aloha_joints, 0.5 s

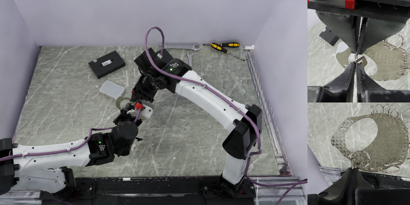R joints 48 104 105 -58 -2 73, 274 56 230, 34 42 -84, -32 -79 -52, 1. L joints -70 68 38 14 -60 14, 244 73 220, 98 -16 -14, -21 -86 -47, 3. Camera -177 10 952, 51 -3 -86, -1 -100 3
[-1.215, 1.192, 0.660, 0.239, -1.040, 0.241, 0.03, 0.834, 1.814, 1.826, -1.012, -0.029, 1.271, 0.02]

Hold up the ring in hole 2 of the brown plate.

[-1.157, 1.149, 0.650, 0.192, -0.892, 0.310, 0.00, 0.830, 1.813, 1.822, -1.005, -0.028, 1.275, 0.00]
